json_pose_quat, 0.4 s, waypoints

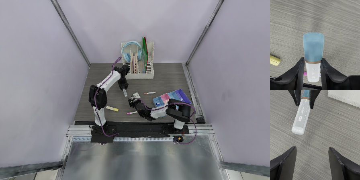R 243 63 130, 86 50 -12, 50 -87 0, 49. L 339 134 125, 16 6 -98, 33 -94 -1, 22. Camera -167 10 966, 50 2 -86, 0 -100 -3
{"right": {"position": [0.243, 0.063, 0.130], "rotation": [0.170, -0.723, -0.195, -0.641], "gripper": 0.049}, "left": {"position": [0.339, 0.134, 0.125], "rotation": [0.017, -0.982, -0.168, -0.086], "gripper": 0.022}}

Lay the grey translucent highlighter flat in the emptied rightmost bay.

{"right": {"position": [0.243, 0.063, 0.129], "gripper": 0.050}, "left": {"position": [0.343, 0.123, 0.139], "rotation": [0.032, -0.961, -0.254, -0.106], "gripper": 0.000}}
